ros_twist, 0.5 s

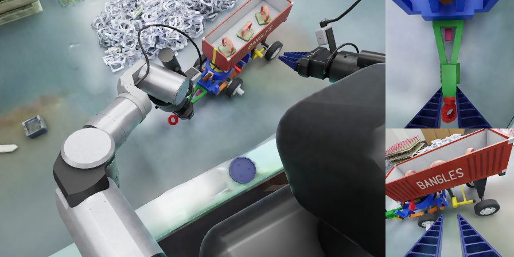R 418 -337 166, 85 32 -42, 21 -93 -29, 26. L 445 2 67, 10 -25 -96, -93 -37 0, 22. Camera 92 151 918, 31 -17 -94, -48 -88 0

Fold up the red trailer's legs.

right_twist: {linear: {x: 0.000, y: 0.001, z: 0.001}, angular: {x: 0.00, y: 0.00, z: 0.00}}
right_gripper: {position: 0.025}
left_twist: {linear: {x: -0.029, y: 0.067, z: 0.008}, angular: {x: 0.03, y: 0.02, z: 0.00}}
left_gripper: {position: 0.000}
